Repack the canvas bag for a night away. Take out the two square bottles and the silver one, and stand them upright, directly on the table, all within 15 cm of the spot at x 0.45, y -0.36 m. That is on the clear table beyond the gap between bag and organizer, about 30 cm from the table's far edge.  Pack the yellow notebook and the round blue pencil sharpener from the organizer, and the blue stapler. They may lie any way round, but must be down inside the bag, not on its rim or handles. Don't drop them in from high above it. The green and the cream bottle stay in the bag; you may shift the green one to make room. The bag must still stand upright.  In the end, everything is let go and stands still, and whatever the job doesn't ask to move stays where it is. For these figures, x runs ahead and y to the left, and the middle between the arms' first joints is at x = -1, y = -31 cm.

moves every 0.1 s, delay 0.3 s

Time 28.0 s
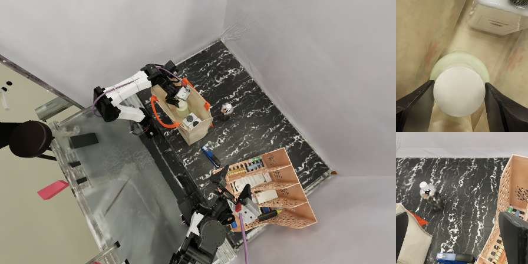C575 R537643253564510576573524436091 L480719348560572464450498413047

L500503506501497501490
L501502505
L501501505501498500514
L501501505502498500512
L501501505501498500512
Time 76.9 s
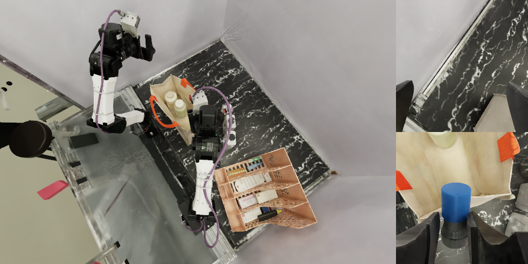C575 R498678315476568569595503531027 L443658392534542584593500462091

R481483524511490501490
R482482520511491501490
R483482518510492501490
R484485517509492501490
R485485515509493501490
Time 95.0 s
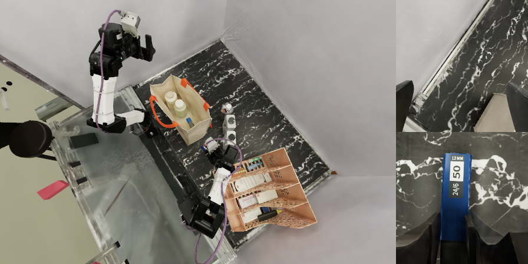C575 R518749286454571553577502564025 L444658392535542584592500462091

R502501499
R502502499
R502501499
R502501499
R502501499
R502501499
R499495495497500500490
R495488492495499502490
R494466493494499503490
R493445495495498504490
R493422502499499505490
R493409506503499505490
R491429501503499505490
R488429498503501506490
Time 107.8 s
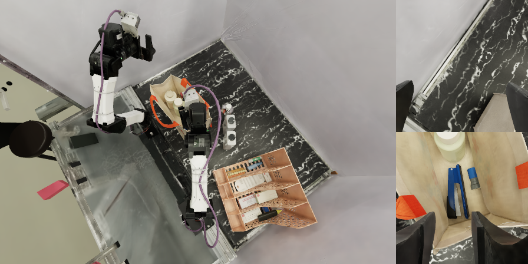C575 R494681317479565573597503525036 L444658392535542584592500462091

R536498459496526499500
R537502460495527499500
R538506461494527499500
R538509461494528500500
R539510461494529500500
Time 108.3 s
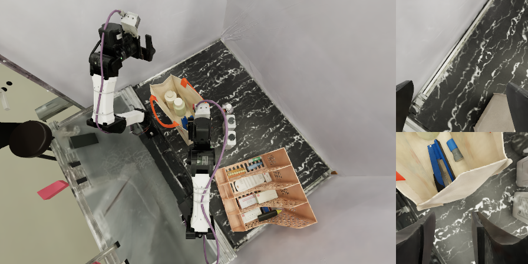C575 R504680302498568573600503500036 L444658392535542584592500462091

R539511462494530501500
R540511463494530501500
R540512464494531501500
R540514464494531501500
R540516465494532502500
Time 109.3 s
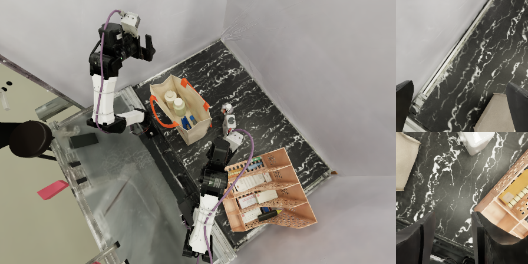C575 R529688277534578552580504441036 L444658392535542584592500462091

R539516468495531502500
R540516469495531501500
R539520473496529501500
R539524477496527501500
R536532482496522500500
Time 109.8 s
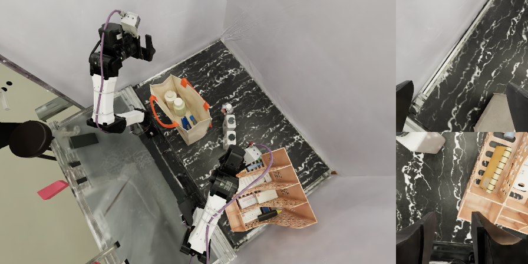C575 R543693267546582535555505417036 L444658392535542584592500462091

R536535489497518499500
R531538496498512498500
R528536501499508497500
R522525504500506496500
R519522505500504496500
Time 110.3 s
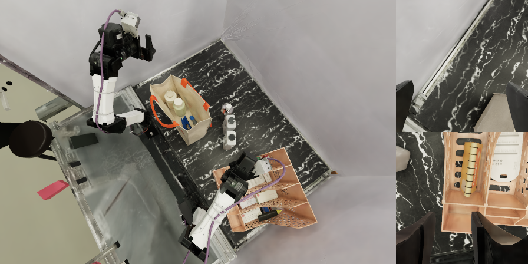C575 R553704259548585520534503406036 L444658392535542584592500462091

R518519505500503496500
R516519502499503497500
R514519501498503497500
R513517501498503497500
R512517500498503498500
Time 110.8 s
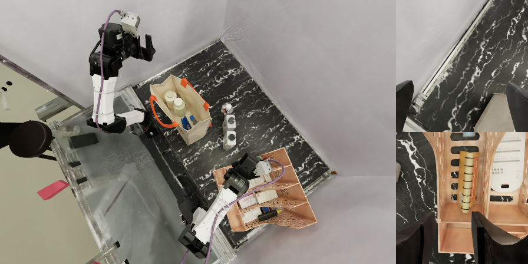C575 R556713260549585519531503405036 L444658392535542584592500462091

R512513500497503498500
R511512498497503498500
R509513497497503499500
R508514495496503499500
R508515494495503499500
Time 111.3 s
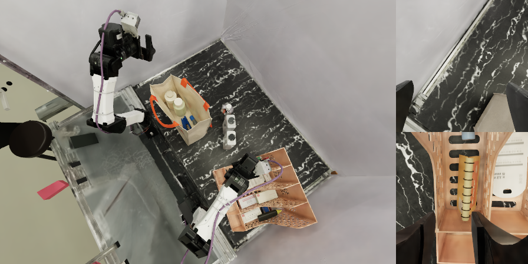C575 R558717261550585519531503405036 L444658392535542584592500462091

R508511495496503499500
R508509496496503499500
R508507496497503498500
R508507496497502498500
R508506496497502498500
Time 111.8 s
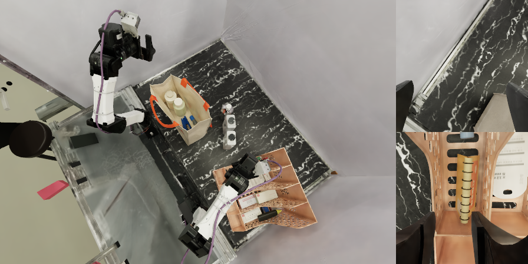C575 R557720260549585518530502405036 L444658392535542584592500462091

R508506496497502498500
R507505496497502498500
R506504497497502499500
R503502498
R502500498
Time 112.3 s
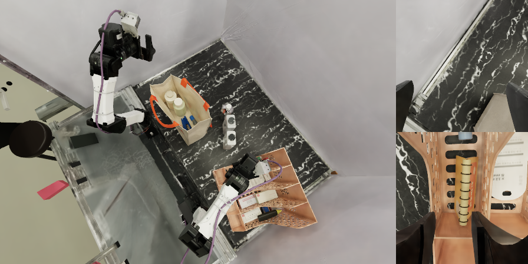C575 R559721260550585516529501404036 L444658392535542584592500462091

R501498499
R500497500
R500498500
R500498501
R500498501
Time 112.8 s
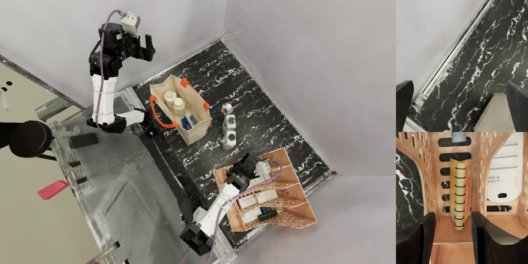C575 R560722259550585514528499404036 L444658392535542584592500462091

R500498501
R500498501
R500498501
R500498501
R500498501
R500498501
R500498501
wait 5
R501505500501501498500
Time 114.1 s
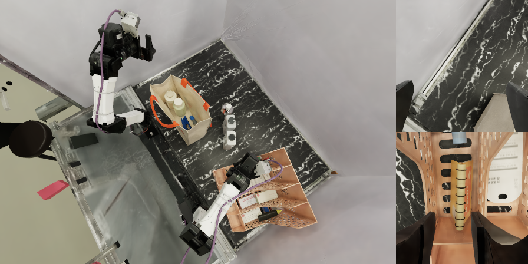C575 R560721260551585514528499404036 L444658392534542584592500462091

R504510502501503497500
R503521501501503497500
R502531500500504497500
R500537499499502498500
R500536501
R501532503
R501530504
R502523504
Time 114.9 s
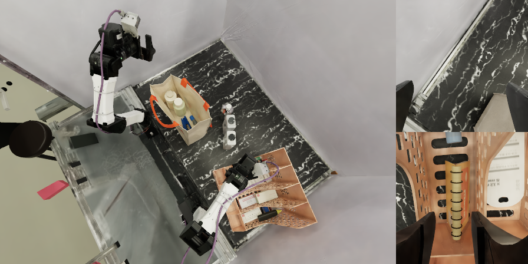C575 R560730258551585511526497403036 L444658392534542584592500462091

R501520504
R501518503
R499518502
R499516501
R498515500499500500500
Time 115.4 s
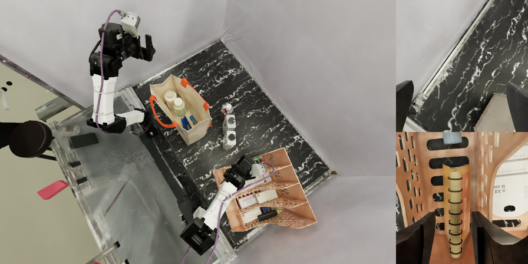C575 R560737258553584512526498403036 L444658392534542584592500462091

R497515499498500501500
R496517497
R495518497
R494520496497500502500
R494517497497500502500
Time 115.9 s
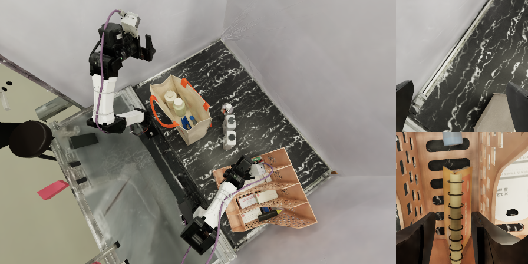C575 R561739258553584512526498403036 L444658392534542584592500462091

R495515498
R495513499
R495513499
R495513499
R495513499
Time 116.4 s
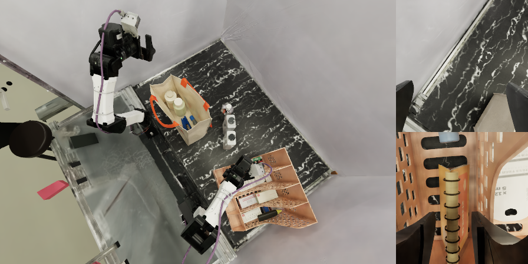C575 R561740258553584511525497403036 L444658392534542584592500462091

R495512499499500502464
R497508499500500501464
R498505499500500501477
R498504499500500501493
R498504499500500501493
R498504499500500501493
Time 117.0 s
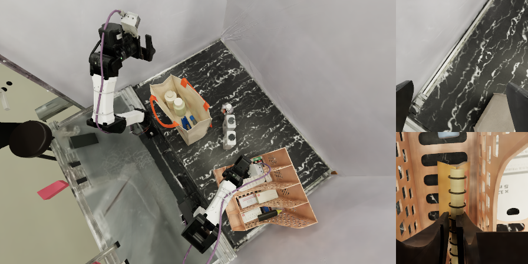C575 R560743258553585510525496403008 L444658392534542584592500462091

R498504499
R498504499
R498504499
R498504499
R498504499
R498504499
R498504499
R498504499
R495498495498500503493
R491492491496500504493
R490476491496500505493
R489461490495500505493
R492442494497499503493
R493432494498499503493
R490425496499496502493
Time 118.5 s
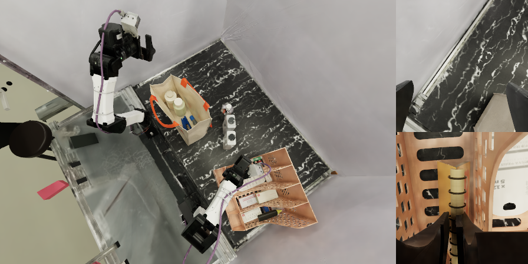C575 R559740256550586507525493404008 L444658392534542584592500462091

R487422496500494502493
R474426499501486501493
R463431502501478500493
R453436505501472500493
R451435507503470499493
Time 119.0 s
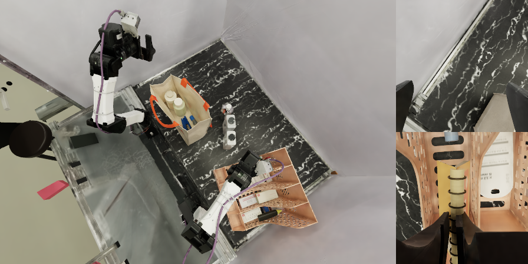C575 R560713259552585510527495404008 L444658392534542584592500462091

R453437510505471497493
R454442512506471497493
R456451516507471497493
R459456519508472497493
R462463522509474497493
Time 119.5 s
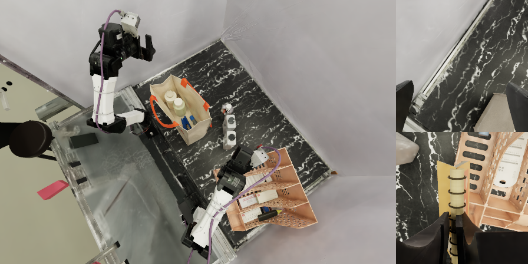C575 R545692267548582531557498418008 L444658392534542584592500462091

R464467525509474497493
R465471528509474497493
R466472530509474497493
R465471532510473497493
R464468534512473497493
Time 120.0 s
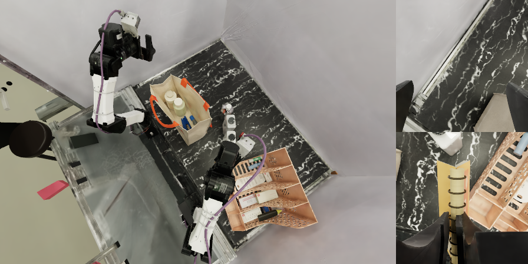C575 R532680276538577551579502439008 L444658392534542584592500462091

R464467535513473497493
R463466535513473497493
R463466534513472498493
R463466533513472498493
R463466532513472498493
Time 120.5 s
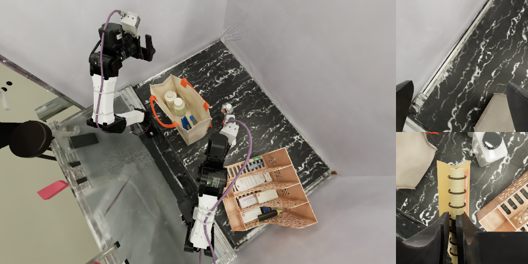C575 R520674287522573564593503465008 L444658392534542584592500462091

R461466531513472498493
R460466532513472498493
R461466531514472498493
R462468533514473498493
R463470534515475499493
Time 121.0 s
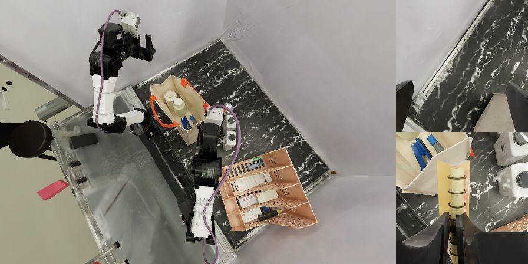C575 R508668299503568574600503493008 L444658392534542584592500462091

R464473537515477499493
R465476539515479500493
R468480541515483501493
R470484541515485501493
R472488540514487501493
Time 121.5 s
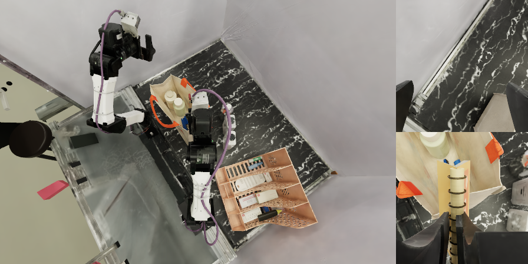C575 R498664313485561578599502517008 L444658392534542584592500462091

R473489540514488501493
R475495537511487501493
R476502532508486500493
R481510521504485499493
R484517511500484497493
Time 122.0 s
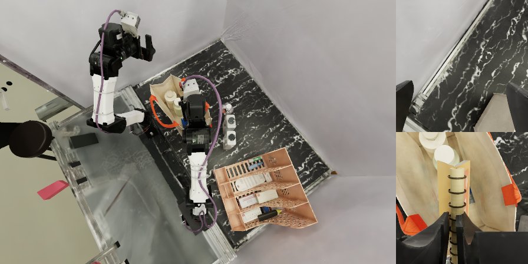C575 R490670328477558578596502528008 L444658392534542584592500462091

R488521502497484496493
R491527498494483496493
R493536495491483495493
R495541492488484495493
R497543492487485494493
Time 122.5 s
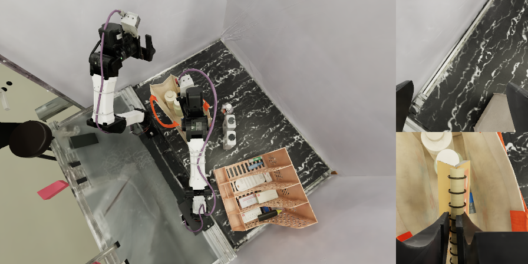C575 R487681334470563571592500539008 L444658392534542584592500462091

R500542492487486494493
R502539493488489493493
R504534494489492493493
R504527499493497491493
R504525503495502490493
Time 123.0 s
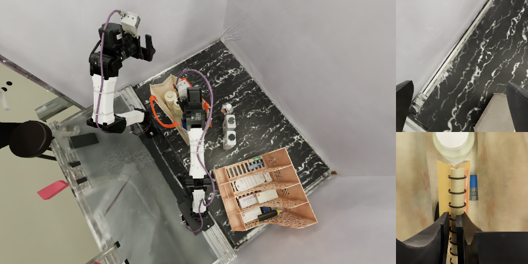C575 R487702333468579552586501551008 L444658392534542584592500462091

R503526505497505489493
R499531506497505490493
R494533507499504494493
R492529510502504497493
R494515510505503499493
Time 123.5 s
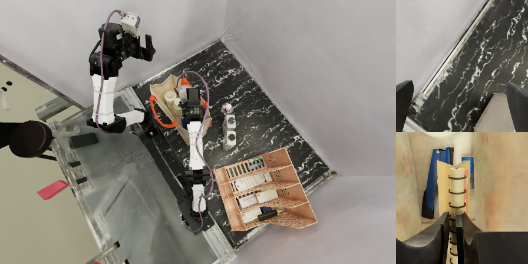C575 R490716333479588542587497550008 L444658392534542584592500462091

R494504510508502501493
R492496511510501502493
R492491508510500503493
R491484507510500503493
R491478508511499503493
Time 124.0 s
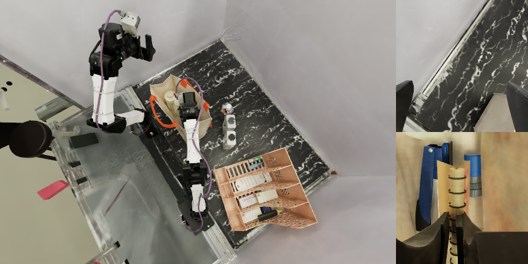C575 R489734333484592537588497547008 L444658392534542584592500462091

R491481506509499503493
R491481505508499502493
R492484502507499502493
R492486500505499502493
R492488498504499502493
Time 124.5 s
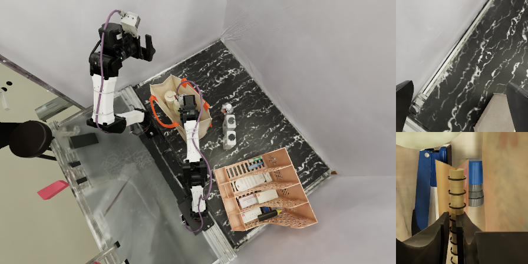C575 R489737334484590540589495546008 L444658392534542584592500462091

R492488498503499502493
R492490497503499502493
R492491496502498502493
R492491496502498502493
R492491496
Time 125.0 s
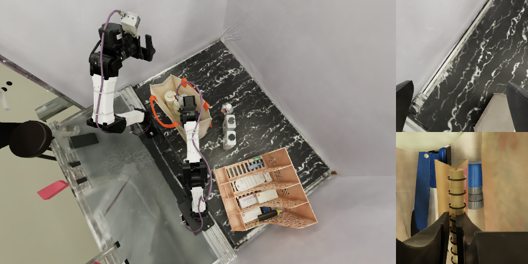C575 R489737334484590541589495546008 L444658392534542584592500462091

R492491496501498501521
R492491496501498501521
R492491496501498501519
R493490497
R494490497
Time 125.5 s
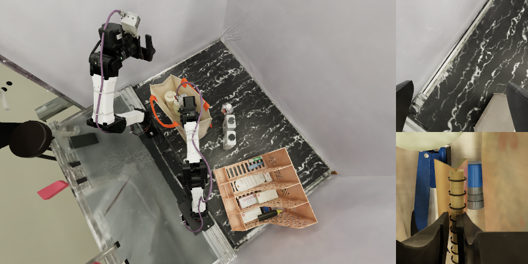C575 R489738334484590542589495546026 L444658392534542584592500462091

R495489498
R496489498
R497490498
R498491498
R499493498
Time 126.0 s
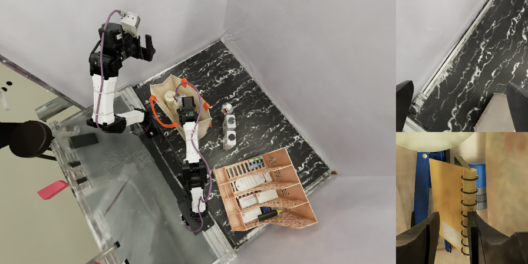C575 R488738333484590541588494546028 L444658392534542584592500462091

R500497499
hold
R502503500
R502503500
R502503501
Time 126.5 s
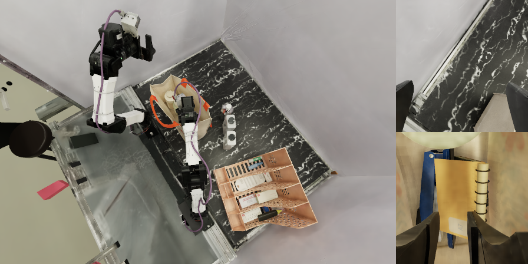C575 R487734333482589543588495547028 L444658392534542584592500462091

R502503501
R502502501
R502502501
R502502501
R501502501
R501502501
R500502501
R500502501
R500502501
R500502501
R500502501
R500502501
R500502501
R501502501
R500502501
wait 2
R498496498499497503500
R495491494498493505500
R492473496499489510500
R492456500501486513500
R496441504505489515536
R499436503506492516536
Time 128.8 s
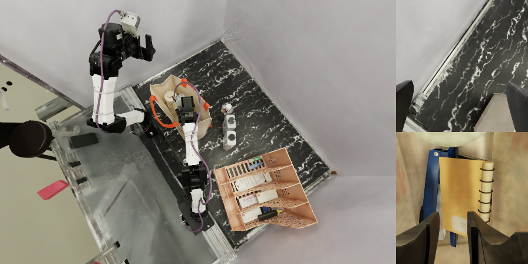C575 R485733332478589541586498551028 L444658392534542584592500462091

R501436498509498514526
R501435498511502512500
R503435492512506510500
R505419488516509510500
R504426489515507508500
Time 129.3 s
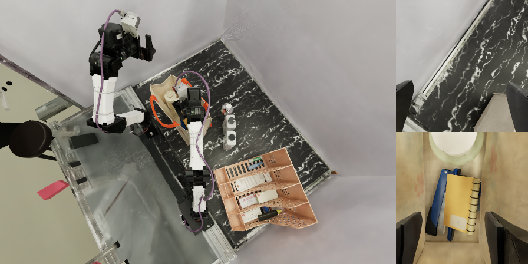C575 R485710337462578550583504556064 L444658392534542584592500462091

R505418487518507508500
R505419488518507508500
R504429489516506507500
R505432490516505506500
R503448490513503504500
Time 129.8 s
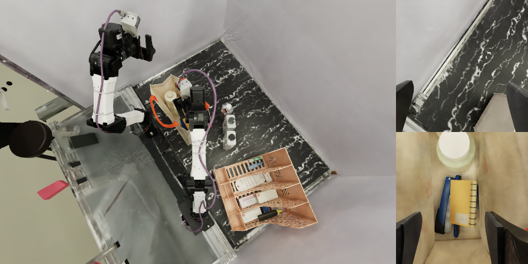C575 R487692334462569562587503550064 L444658392534542584592500462091

R502462490509502503500
R501473492506501503500
R501478494505501502500
R501479494505501502500
R501479494505501502500
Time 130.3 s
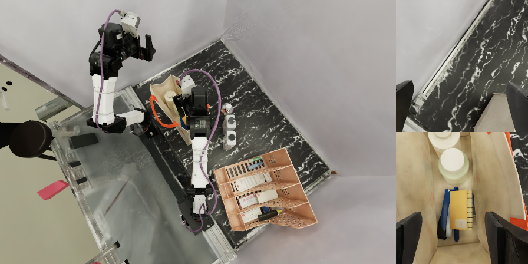C575 R488680334463561570589501546064 L444658392534542584592500462091

R501481494505500502500
R501483495505500501500
R500488497504500501500
R499497501
R499506504
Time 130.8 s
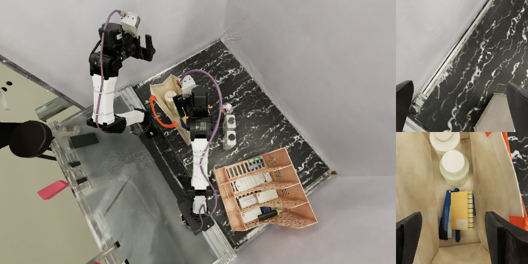C575 R488675332462558572589501546064 L444658392534542584592500462091

R500511506
R500510505
R500508504
R500509504
R500508503
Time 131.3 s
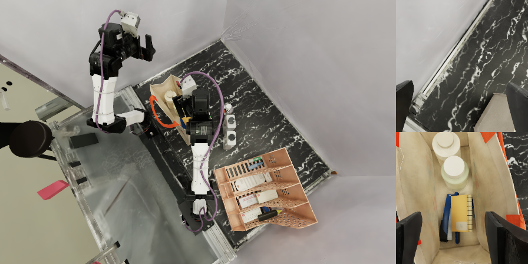C575 R488672331462555574589500546064 L444658392534542584592500462091

R500507503
R500505502
R500504502
R500503502
R500502501
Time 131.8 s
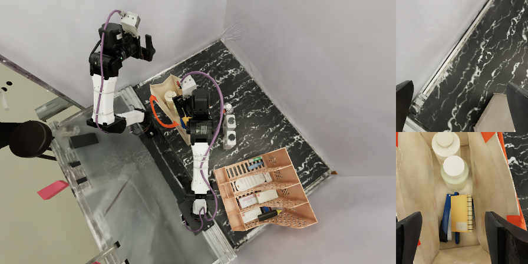C575 R488673332462556574589501546064 L444658392534542584592500462091

hold
R500497499
R500497499
R500497499
R500497499
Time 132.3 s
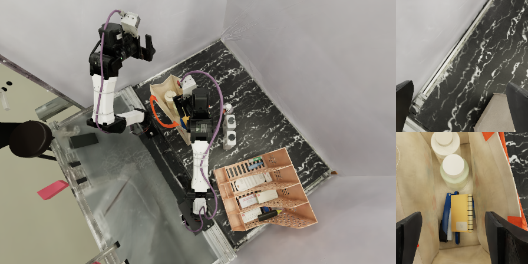C575 R488675333462557573589501546064 L444658392534542584592500462091

R500497499
R500497499
R500497499
R500497499
R500497499
R500497499
R500498499
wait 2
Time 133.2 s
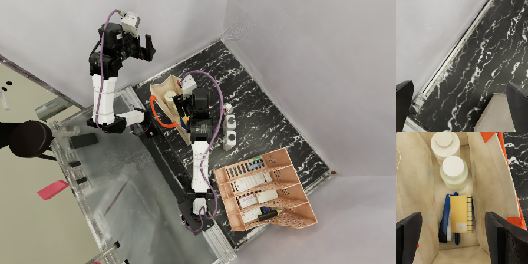C575 R488674333462556573589501546064 L444658392534542584592500462091

done
